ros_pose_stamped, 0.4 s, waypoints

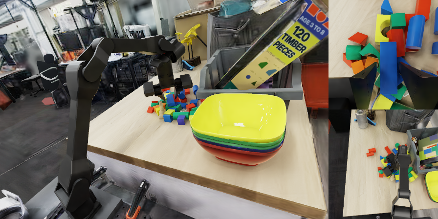R 463 -56 51, 31 21 -93, 53 -85 -2, 40. Camera -112 -412 353, 73 51 -46, 46 -86 -21
pose: {position: {x: 0.4630, y: -0.0561, z: 0.0507}, orientation: {x: -0.945, y: -0.266, z: -0.182, w: 0.062}}
gripper: {position: 0.0403}

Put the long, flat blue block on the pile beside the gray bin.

pose: {position: {x: 0.4542, y: -0.0539, z: 0.0921}, orientation: {x: -0.944, y: -0.267, z: -0.184, w: 0.060}}
gripper: {position: 0.0597}
